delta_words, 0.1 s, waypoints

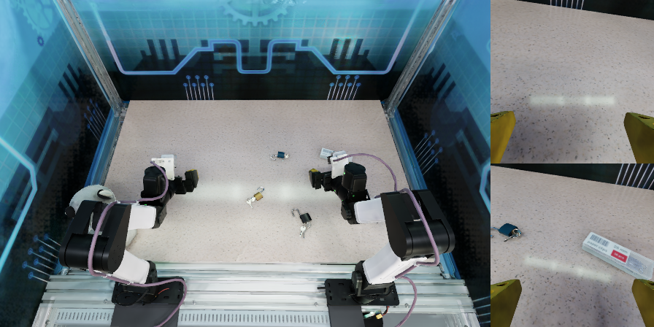R 279 863 548, -14 46 88, 98 -7 20, 93. L -231 859 532, 16 49 86, 98 -16 -9, 93. Camera 938, -1 83 55, 100 1 0

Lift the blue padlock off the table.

R left 31 down 1 away 24 tipnear 3 ccw 13 tipright 2 close 40 L right 48 up 6 near 39 tipnear 8 cw 7 tipright 10 close 42
